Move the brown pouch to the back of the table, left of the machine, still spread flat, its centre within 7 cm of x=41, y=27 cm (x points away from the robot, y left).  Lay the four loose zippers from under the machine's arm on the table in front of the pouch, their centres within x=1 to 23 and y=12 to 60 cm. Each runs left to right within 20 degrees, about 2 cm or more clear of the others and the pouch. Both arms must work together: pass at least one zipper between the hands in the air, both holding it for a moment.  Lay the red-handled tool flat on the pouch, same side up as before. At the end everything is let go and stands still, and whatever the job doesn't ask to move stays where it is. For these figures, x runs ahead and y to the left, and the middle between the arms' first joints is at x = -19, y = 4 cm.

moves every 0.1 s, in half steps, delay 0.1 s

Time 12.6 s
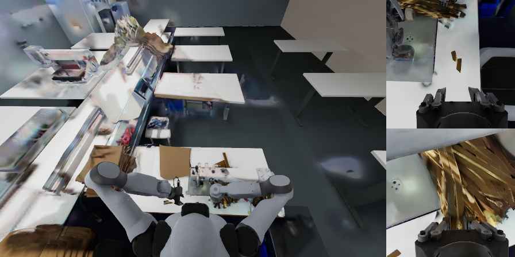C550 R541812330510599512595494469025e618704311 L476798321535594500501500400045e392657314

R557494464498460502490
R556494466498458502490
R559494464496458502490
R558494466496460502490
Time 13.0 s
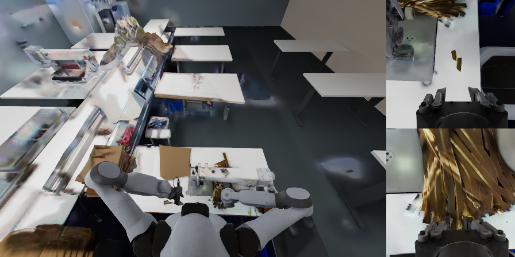C550 R552811323504599512600496501025e630700291 L475798321534594500501500400045e393656314

R558494468498460502490
R558494468498460502490
R558494468498462502490 Le510490503
R554494472498462502490 Le510490503
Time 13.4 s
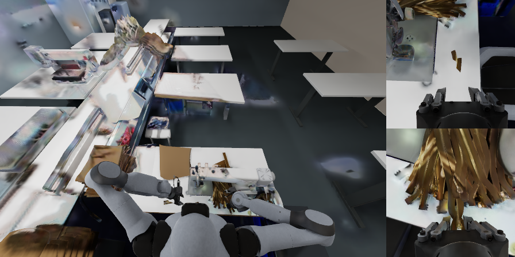C550 R563811315499600509595498531025e636698267 L476798321535594500501500400045e393656314

R560492466498452500490e477346490
R556490466496446498490e472350506
R552488467496444496490e467366512
R511488483496448496490e469414548
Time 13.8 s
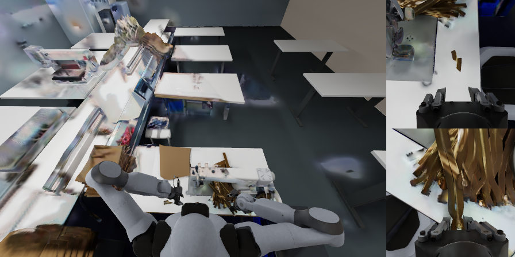C550 R566810311494599508583501556025e634683268 L475798321534594500501500400045e394655314

R457490507498458496490
R408490524502454500490
R392490529502452502490e427468662
R384490530502450502490e394452671
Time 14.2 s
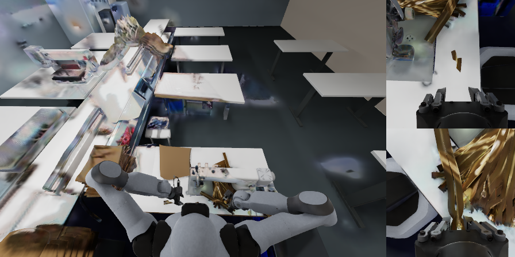C550 R556808311494600504560500580025e626673285 L476798321534594500501500400045e394655314

R388490531502450500490
R384490530502456500490
R380488532502460500490e364470609
R380488530504466502490e356464591
